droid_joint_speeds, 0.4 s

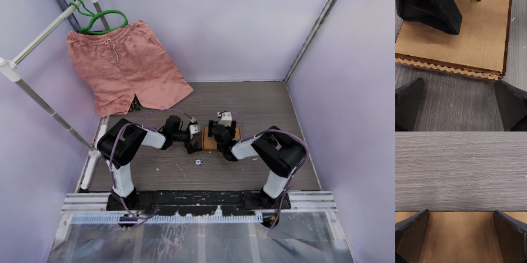R joints 41 103 35 41 41 17, 367 -124 53, 94 -6 -35, -6 -100 2, 78. L joints -32 112 45 31 43 27, 299 -11 26, 13 -90 -42, -99 -14 -1, 89. Camera -116 -7 855, 49 1 -87, -1 -100 -1

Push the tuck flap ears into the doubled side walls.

[0.00, 0.10, -0.03, 0.13, 0.00, 0.00, 0.14, 0.00, 0.00, 0.00, -0.02, 0.01, 0.00, 0.03]
